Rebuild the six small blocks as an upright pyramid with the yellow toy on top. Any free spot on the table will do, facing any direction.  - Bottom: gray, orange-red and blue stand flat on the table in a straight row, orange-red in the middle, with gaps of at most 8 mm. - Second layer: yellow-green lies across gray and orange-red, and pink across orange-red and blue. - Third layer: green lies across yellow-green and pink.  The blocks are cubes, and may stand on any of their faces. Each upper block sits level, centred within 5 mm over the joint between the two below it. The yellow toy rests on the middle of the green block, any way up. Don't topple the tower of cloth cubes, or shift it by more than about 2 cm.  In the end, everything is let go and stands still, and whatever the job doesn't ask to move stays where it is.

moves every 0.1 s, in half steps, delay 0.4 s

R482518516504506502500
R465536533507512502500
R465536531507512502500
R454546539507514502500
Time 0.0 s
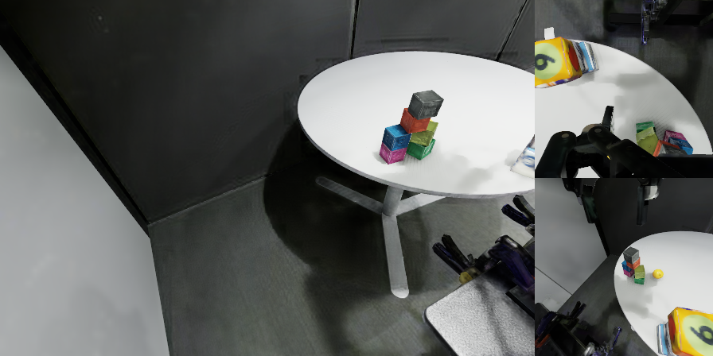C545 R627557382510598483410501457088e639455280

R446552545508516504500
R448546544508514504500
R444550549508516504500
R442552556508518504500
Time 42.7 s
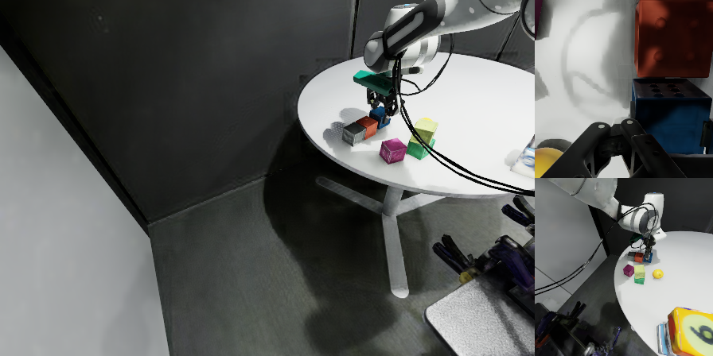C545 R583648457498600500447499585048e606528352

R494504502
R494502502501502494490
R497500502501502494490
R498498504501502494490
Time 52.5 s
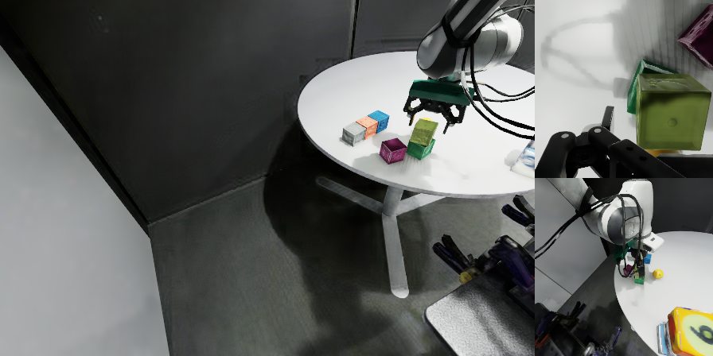C545 R604635417502600499419502559088e612486336

R489510506
R489506506
R489506506500504503460
R490506503500504503460
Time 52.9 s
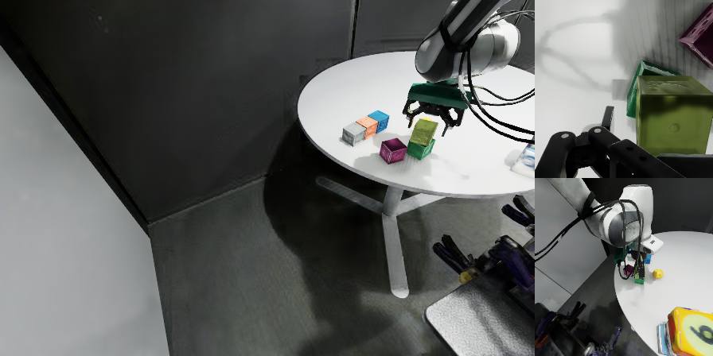C545 R604637417501600500420501560088e612488337

R492506503500502503460
R496504501500502503460
R498502501500502500460
R500500500500500500460
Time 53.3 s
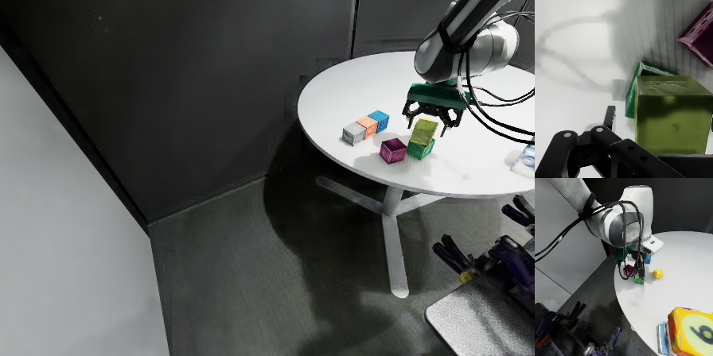C545 R603637418501600500420501560075e612488337

R500500500500500500460
R500500500500500500460
R500500500500500500460
R500500500500500500460
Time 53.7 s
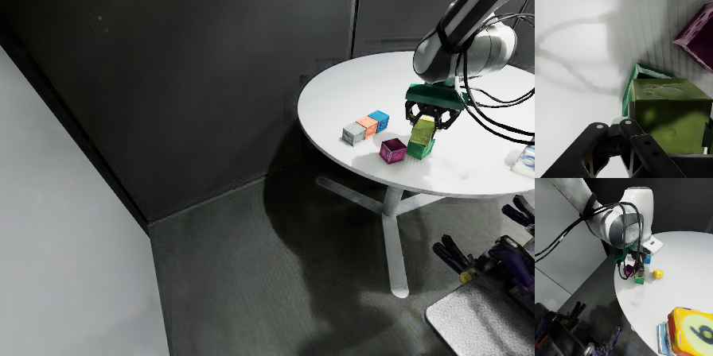C545 R602638418500600500421500561049e612489338

hold
hold
hold
hold
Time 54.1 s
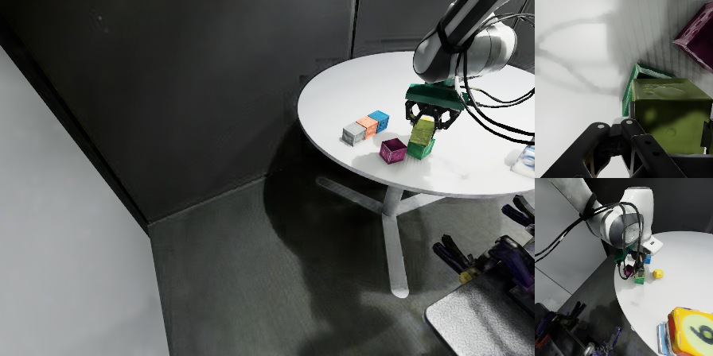C545 R602638418500600500421500561049e612489337

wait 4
R495472504500506500490
R489444508500514500490
R465442523500518500490
R444444532499518498490
R440454527496516498490
R433466530495514496490
R435478536495516496490
R443488537496514495490
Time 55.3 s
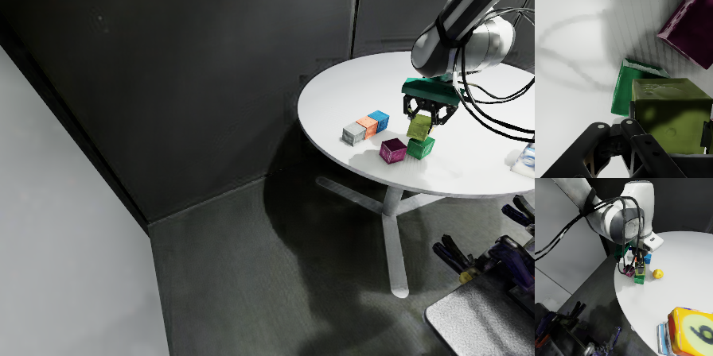C545 R598633423498600502426498567049e611488337

R442494543495516494490
R437496546495516494490
R442496546495514494490
R437494549496516495490
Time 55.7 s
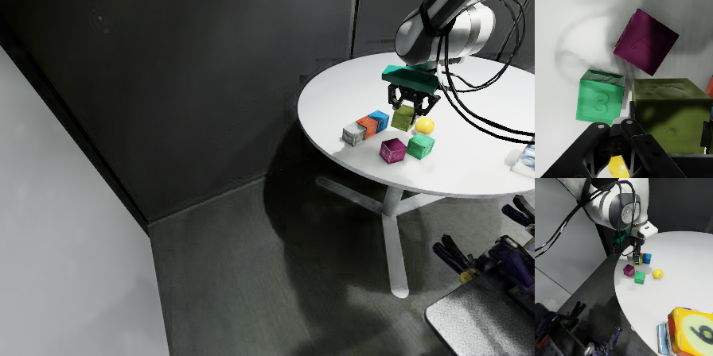C545 R587628428497600502432497573049e607490336

R434494552496516495490
R441492548495514494490
R443502547495514494490
R448510544495514494490
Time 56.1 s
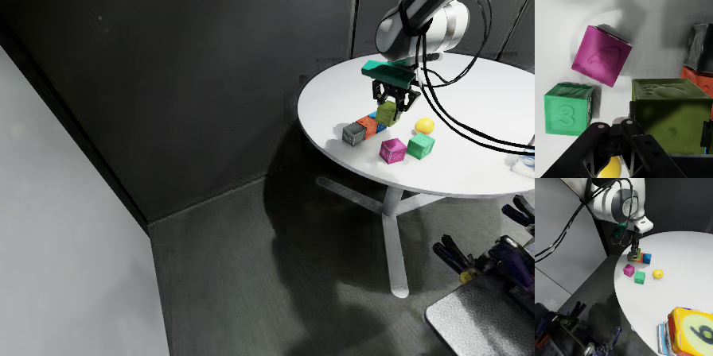C545 R577628434498600502438497578049e603496338

R453516540498514494490
R468516531498510494490
R484522519498506494490
R496524508497502492490
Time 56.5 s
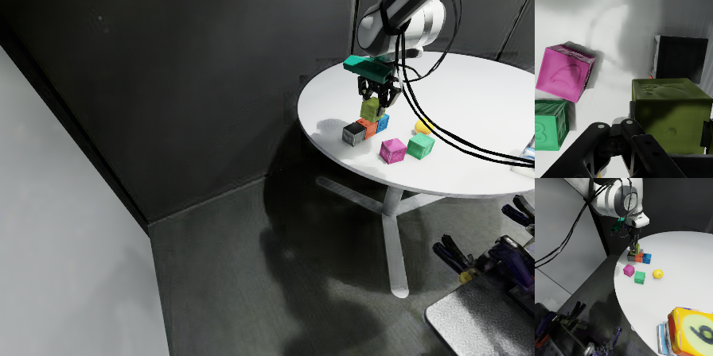C545 R567627441497600501444498583049e600503341

R502522503497502492490
R503518500497500492490
R504514499496500495490
R504510499496500495490
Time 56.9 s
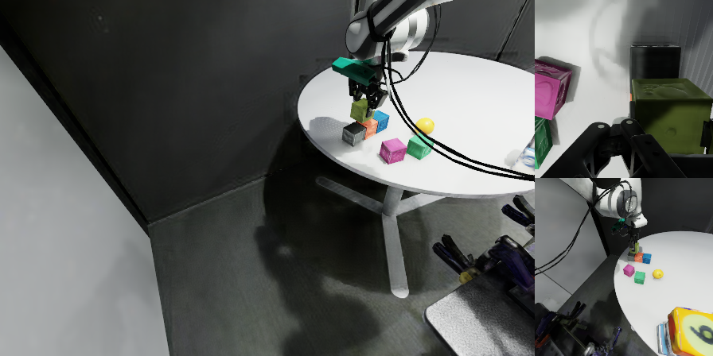C545 R563631445497600501448497585049e598510343

R504508499
R504508499
R504506499
R506504501
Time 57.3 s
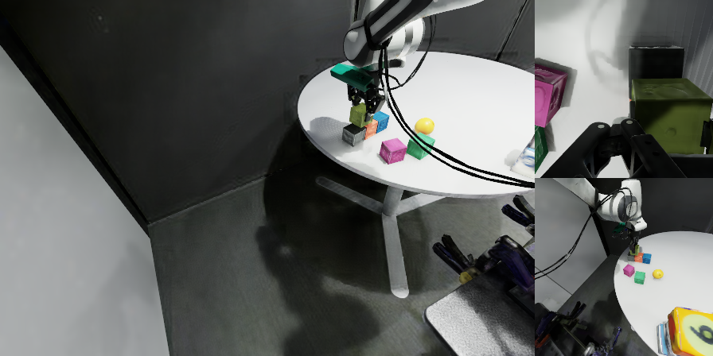C545 R563635445498600501448498585049e597513344

R506500501
R506496501
R506494501
R506494501
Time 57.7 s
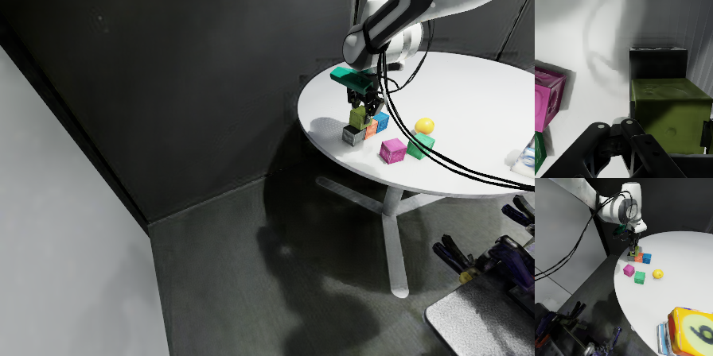C545 R562637445498600500448499585049e597515344

R506494501
R506496498
R503496498
R499498496
R498498497
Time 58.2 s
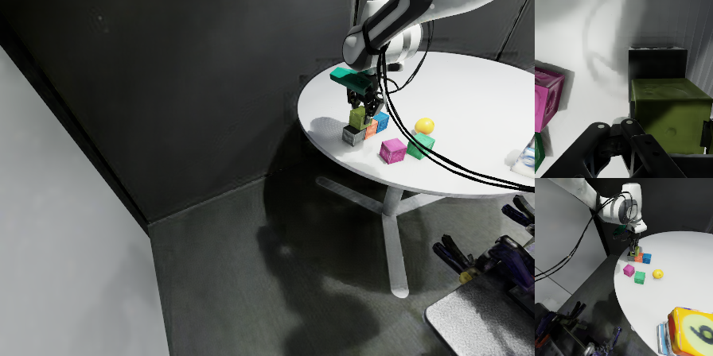C545 R563637445498600500448499585049e597515345

hold
hold
hold
hold
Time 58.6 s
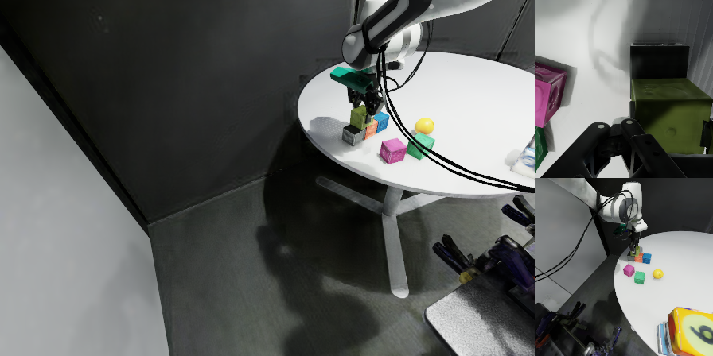C545 R563637445500600500448500585049e596515344

hold
hold
hold
R500500500500500500526
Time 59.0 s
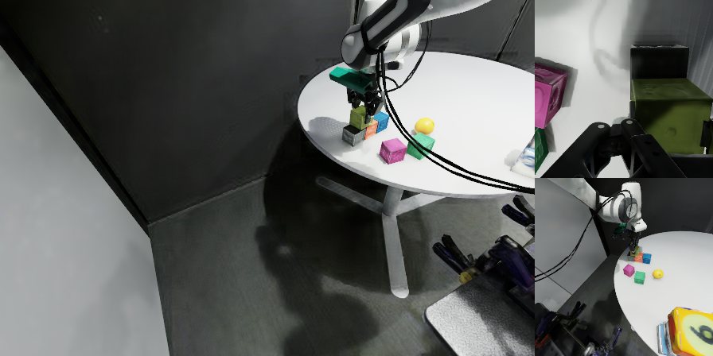C545 R563637445500600500448500585049e596515344

R500500500500500500526
R500500500500500500526
R500500500500500500519
R500500500500500500510
hold
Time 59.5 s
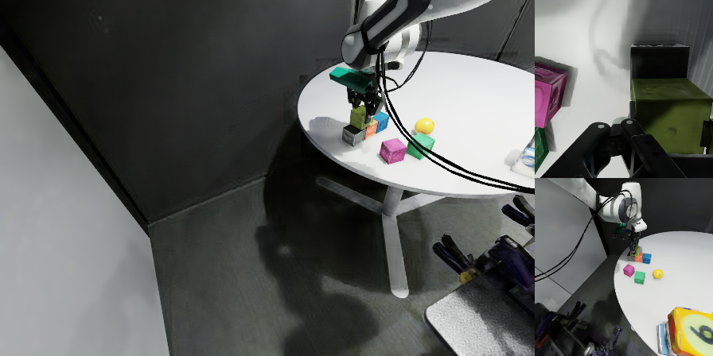C545 R563637445500600500448500585056e596515344

hold
hold
hold
hold
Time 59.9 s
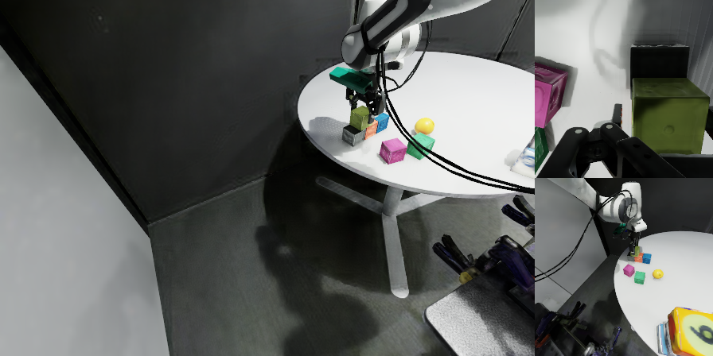C545 R563637445500600500448500585075e596515344

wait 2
R500470500500504500514
R500440500500510500514
R506404488500514500511
R512376476500516500500
R527392445499514498500
R543420413497514500500
R549452402497512500500
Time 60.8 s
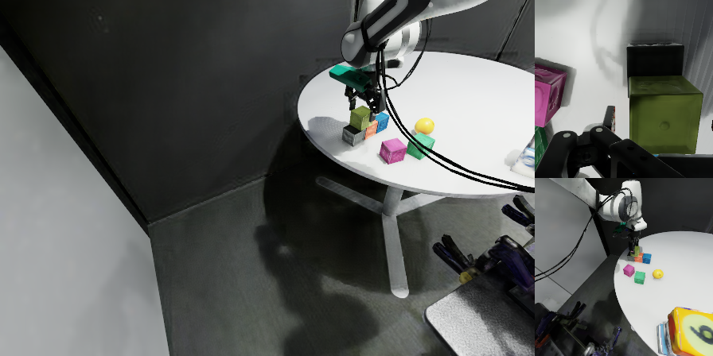C545 R563633446500600500451500587088e596513343

R556482391497512500500
R558500390500512500500
R554508395503512500500
R551518398504512502500
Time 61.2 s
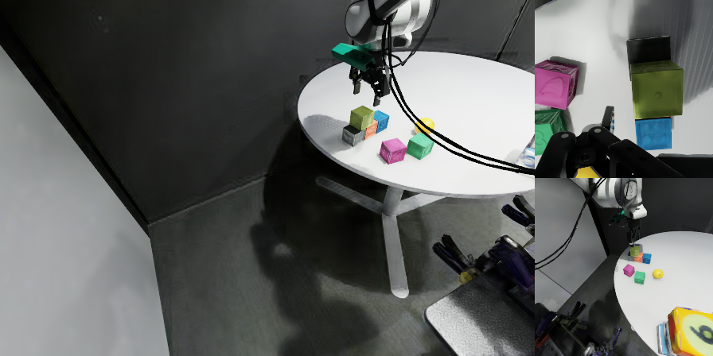C545 R566620442500600500457500590088e597502339

R549524399504512502500
R545524407504512502500
R541536420504510502500
R533542433504510502500
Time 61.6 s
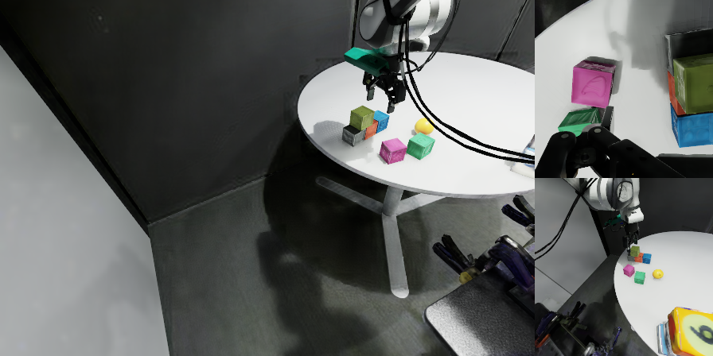C545 R573622431501600498463502593088e598494334

R525544447504510502500
R518538457504508502500
R507534470507506502500
R500532480507506502500
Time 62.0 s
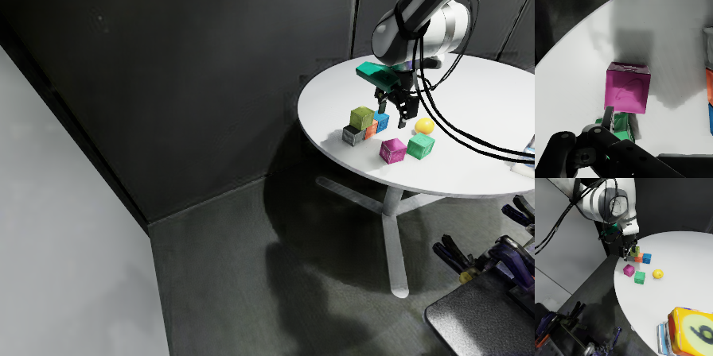C545 R579629421501600498468503595088e598490332

R499532486507504502500
R499528488506504501500
R498526491504504502500
R500522493504504502500
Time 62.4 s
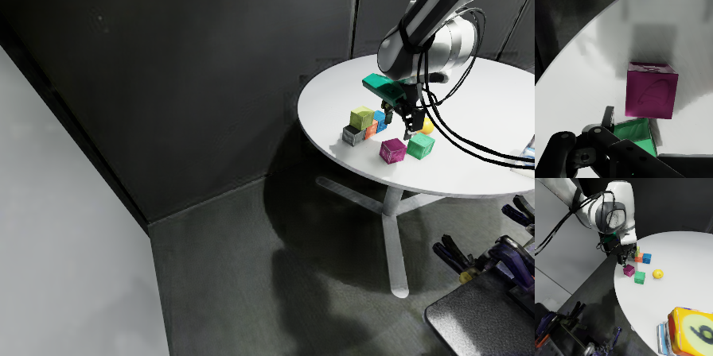C545 R581635416501600498472502596088e598491332

R498522497504504502500
R497522500507504502500
R496516501507502502500
R496512501507502502500
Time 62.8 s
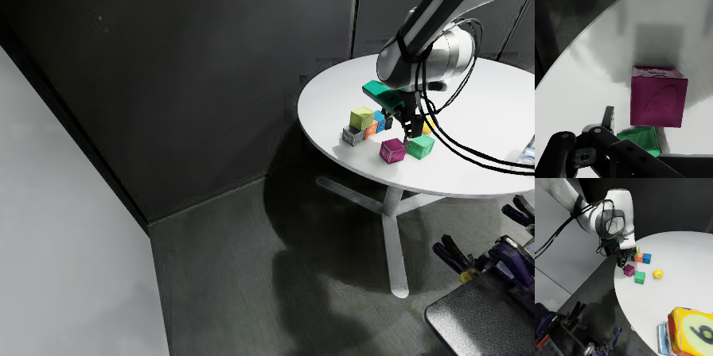C545 R582639415501600497474503596088e597493333

R496506501
R496502501
R496502501
R496502501
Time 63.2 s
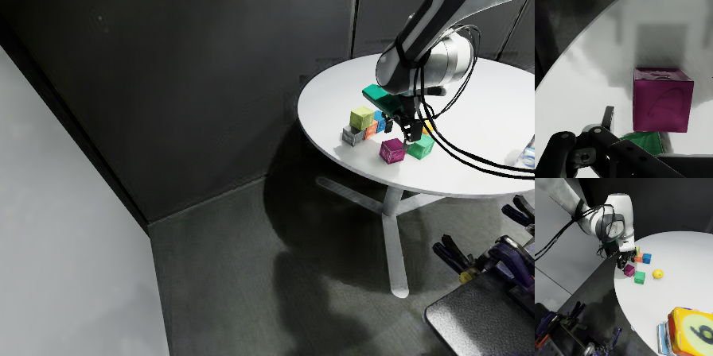C545 R582641415501600498475502597088e596494333

hold
R501502494
R502500493
R504498495
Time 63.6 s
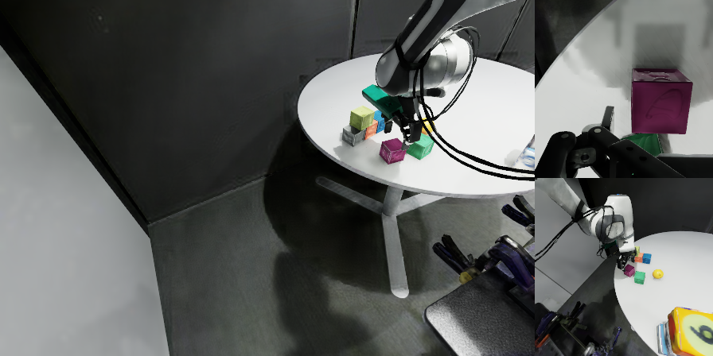C545 R581641415501600499476501597088e596494334

R502496496
R500494497
R499494498
R499494498
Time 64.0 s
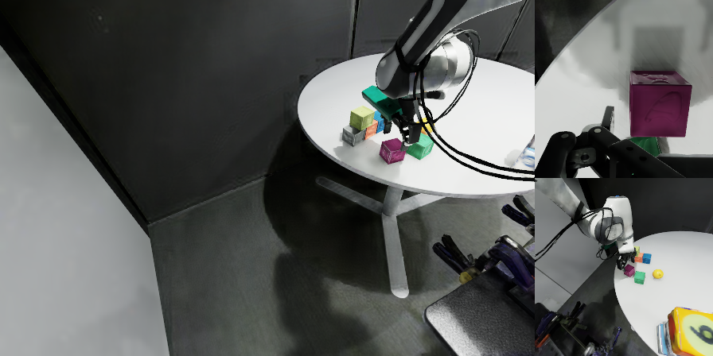C545 R581642415500600501476500597088e597494334

R499494498
R499494498
R499494498
R500496497
R500498497
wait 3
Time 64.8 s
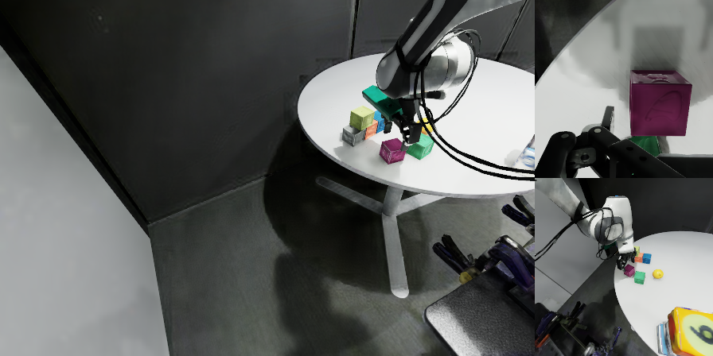C545 R581642415500600501476499597088e597494334

hold
R500516500
R501528502497502500500
R502538503498504501500
R504544505
R504544509502504499500
R501538514
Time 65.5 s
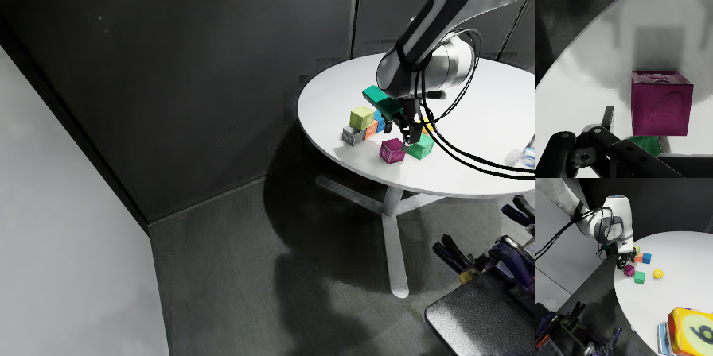C545 R581642414500600500476500597088e597494334

R497536517
R496536518
R495538521
R497540522
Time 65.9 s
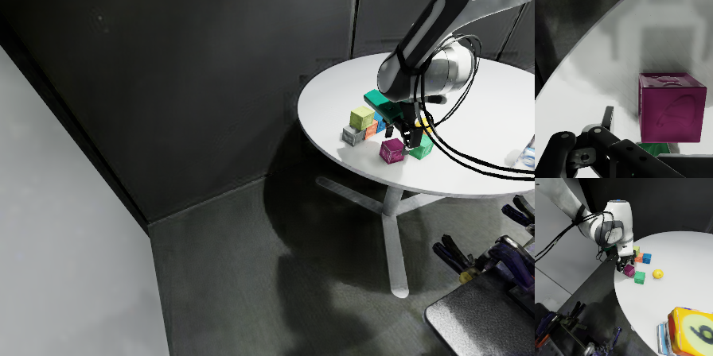C545 R582645413499600499478501598088e597495335

R497534522
R497530522
R495524524
R495520524
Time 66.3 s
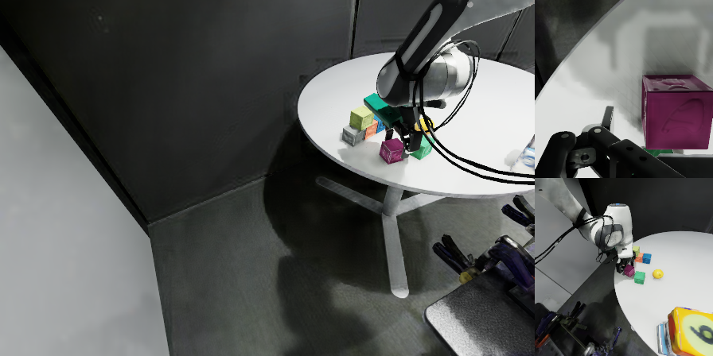C545 R582647412500600499478501598088e597497335

R495520524502500499460
R495520524502500499460
R497520520502500499460
R500516513502500499460
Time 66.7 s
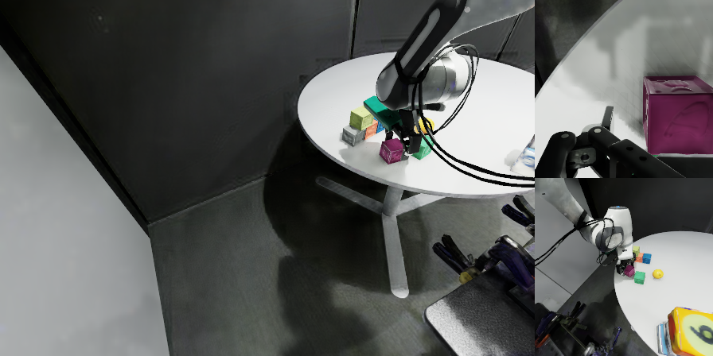C545 R582649412500600499479501598088e596498336

R500510507500500500460
R501502504500500500460
R500502503500500500460
R500502503502500499460
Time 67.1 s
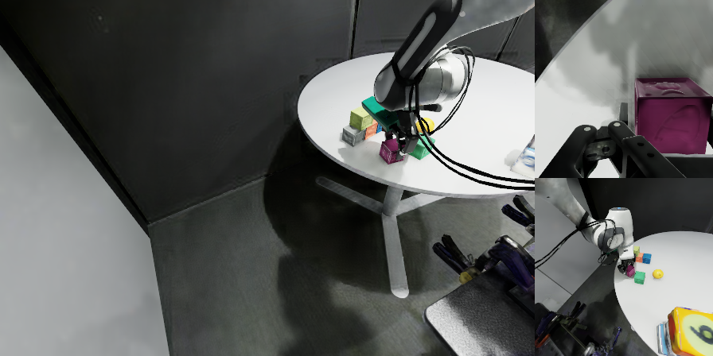C545 R582651415500600500478500598055e596500337

R500502503502500499460
hold
hold
hold
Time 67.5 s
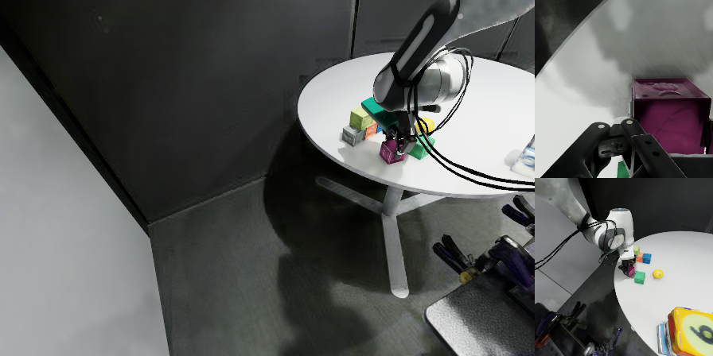C545 R582651415500600500479500598048e596500337

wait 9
R501472504502494499490
R501442504502486499490
R500400517502480499490
R503362525499476498490
R505342541496474498490
R506338552495474496490
R508354571495474496490
R510376584495474496490
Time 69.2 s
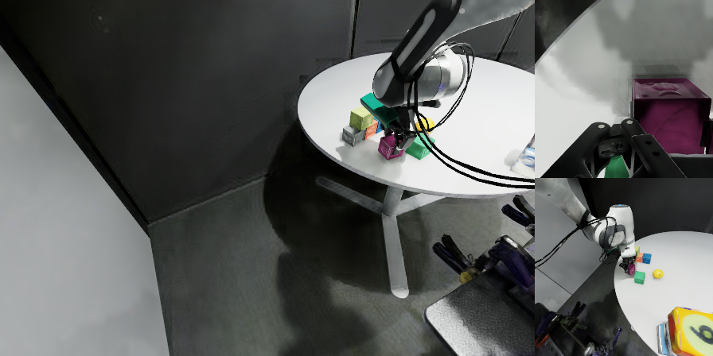C545 R580644419499600502472498596048e597497336

R511406586495476496490
R515428584494480495490
R512446580494480495490
R509470556495486494490
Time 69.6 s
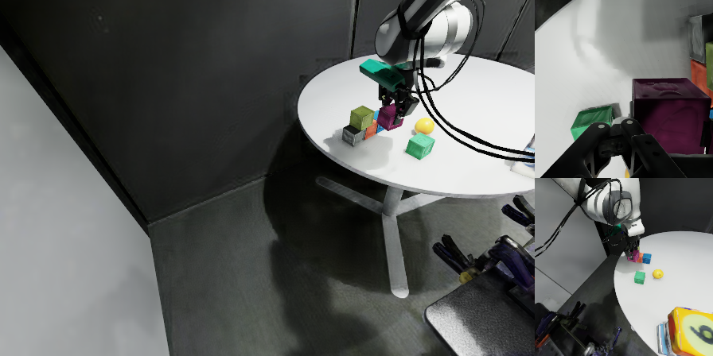C545 R579623431498600503461497592048e601492334

R503504558495488494490
R498530561495488494490
R495540564495488494490
R497562550495490494490
